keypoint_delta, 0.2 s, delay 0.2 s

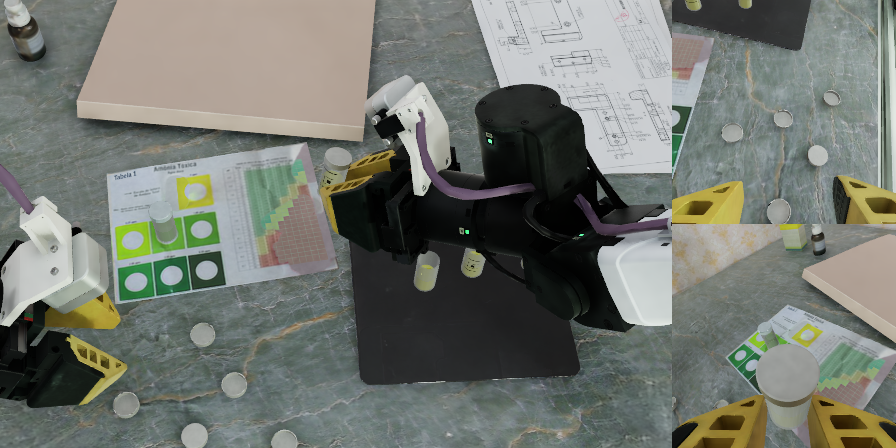R 9 576 414, -83 37 42, 53 25 81, 19. L -171 601 285, 78 63 9, 22 -14 -96, 44. Camera 711, 1 83 55, 100 -1 0

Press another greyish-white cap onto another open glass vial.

R500499502508499516489497480 L495524489484521514488505507
